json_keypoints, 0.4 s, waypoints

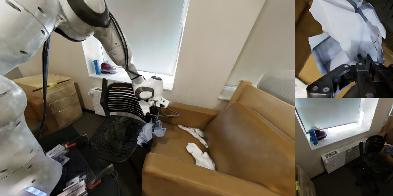R 584 -79 -52, 5 -3 -100, 54 84 0, 9. Camera 98 -358 458, 70 52 -48, 62 -78 7
{"arm": {"points": [578.0, -75.5, 68.1, 576.4, -91.5, -51.7, 592.2, -66.7, -51.6]}}

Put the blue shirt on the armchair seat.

{"arm": {"points": [694.1, -184.4, 42.0, 714.5, -197.6, -75.9, 730.3, -185.7, -72.8]}}
